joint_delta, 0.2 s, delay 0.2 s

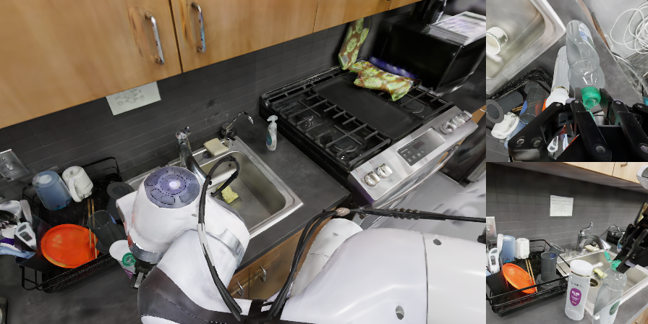R joints 24 -52 31 -157 30 131 -19, 233 328 386, 26 27 -93, -78 62 -4, 30. Camera -93 278 972, 58 -37 -72, -54 -84 0

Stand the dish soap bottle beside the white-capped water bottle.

R484659550604508580496470
